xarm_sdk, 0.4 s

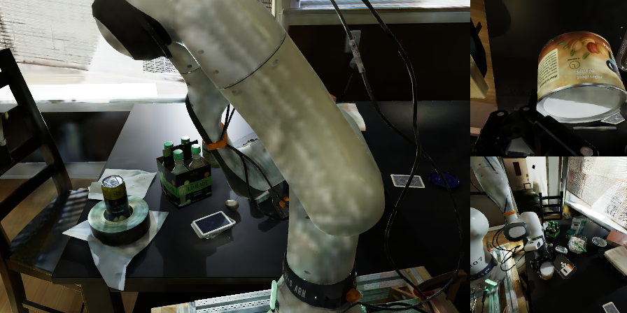R 280 -155 110, -3 -56 -83, 100 3 -6, 85. Camera -491 229 772, 83 -15 -53, -18 -98 -1
arm.set_servo_cartesian([279.5, -155.0, 109.7, -175.7, 33.7, 94.2])
arm.set_gripper_position(817)

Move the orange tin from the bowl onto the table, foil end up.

arm.set_servo_cartesian([291.7, -164.2, 84.3, -179.6, 35.8, 90.4])
arm.set_gripper_position(428)
